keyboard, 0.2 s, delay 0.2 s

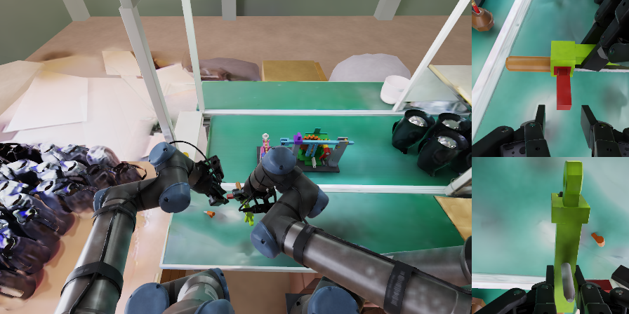R 24 736 426, -26 95 17, -95 -22 -24, 19. L -51 740 440, 52 85 7, 25 -8 -96, 37. Camera 914, -1 76 65, 100 1 0

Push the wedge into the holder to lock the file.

R> x19 L> a4 r2 s1 x1
